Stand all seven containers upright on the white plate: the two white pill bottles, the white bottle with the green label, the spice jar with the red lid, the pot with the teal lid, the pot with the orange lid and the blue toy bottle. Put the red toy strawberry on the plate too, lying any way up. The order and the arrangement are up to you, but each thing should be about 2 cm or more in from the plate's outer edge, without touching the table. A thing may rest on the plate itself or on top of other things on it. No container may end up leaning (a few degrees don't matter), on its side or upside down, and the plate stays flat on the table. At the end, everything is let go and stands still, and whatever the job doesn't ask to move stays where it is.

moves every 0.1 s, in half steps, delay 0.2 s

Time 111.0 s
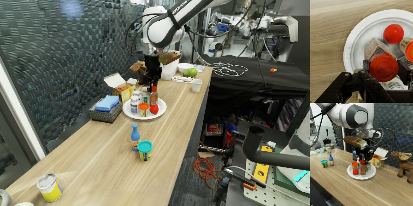C531 R495591429499600497448497414044e588475374

R512502501505500495490
R512502501505502495490
R511502498
R509500498
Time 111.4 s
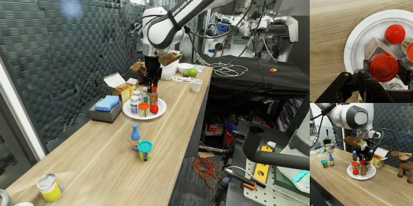C531 R496591429500600498449498414044e588475374

R505498497
R503496497
R502496499
R502496499
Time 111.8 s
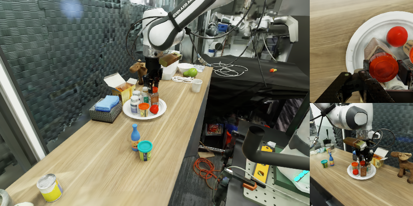C531 R496592429501600499448499415044e588475374

R504496501
R504496501
hold
hold
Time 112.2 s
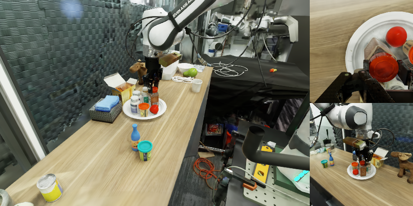C531 R497591429501600499448500415044e588474373

hold
hold
R498502500500498502522
R498502500500498502522
